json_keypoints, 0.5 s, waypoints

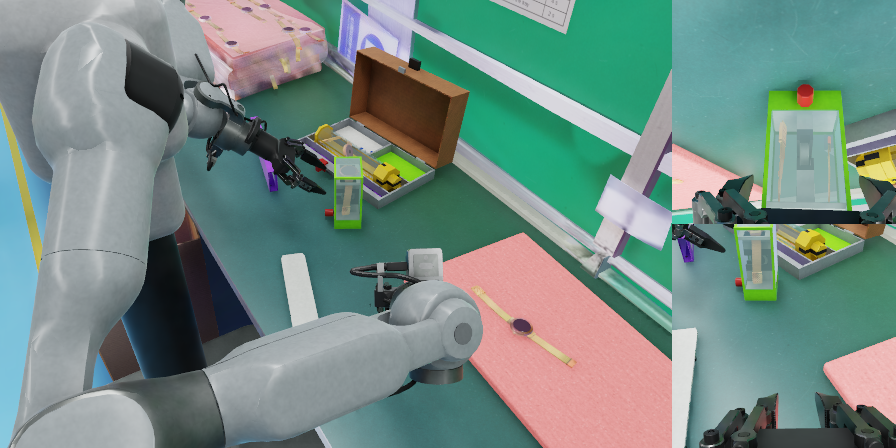R 327 -295 126, 34 69 -64, 90 -44 0, 32. L 382 46 105, 70 -40 -59, 49 87 0, 88. Camera -64 -776 793, 38 65 -66, 87 -50 0
{"right": {"points": [285.8, -377.5, 203.1, 303.5, -283.5, 126.1, 349.9, -306.4, 126.1]}, "left": {"points": [297.5, 94.2, 175.6, 408.6, 93.3, 105.0, 355.5, -0.9, 105.5]}}

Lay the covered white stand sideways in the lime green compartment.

{"right": {"points": [285.7, -377.4, 203.0, 303.0, -283.3, 126.0, 350.0, -306.5, 126.0]}, "left": {"points": [305.9, 89.7, 167.4, 417.0, 89.0, 96.8, 364.1, -5.3, 97.3]}}
